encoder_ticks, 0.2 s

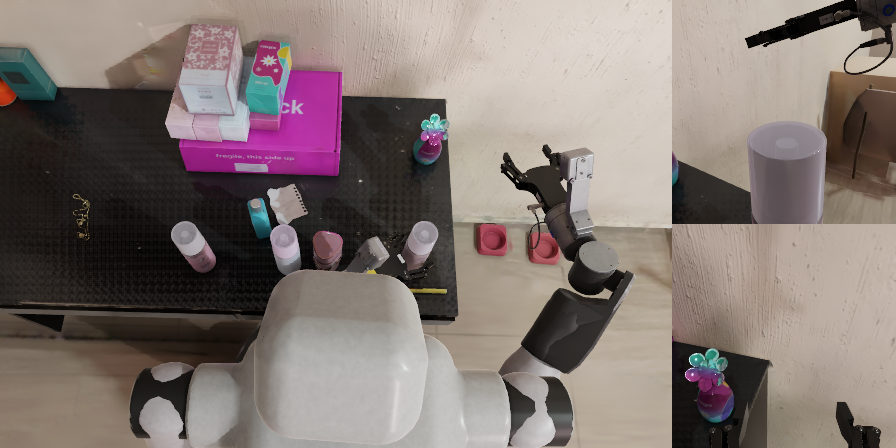R joints -5 11 35 -125 -2 46 49, 465 -341 220, 93 21 -29, 22 -97 2, 70. L joints 18 5 35 -112 11 16 -25, 318 -148 77, 51 -82 -25, -85 -53 1, 70. Camera -32 26 1107, 37 -1 -93, 2 -100 2
1987,2170,2443,629,2020,2571,2607,70,2255,2111,2445,777,2176,2231,1760,70

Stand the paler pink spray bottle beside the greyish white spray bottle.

1987,2170,2443,629,2020,2571,2607,70,2252,2108,2446,781,2177,2230,1762,70
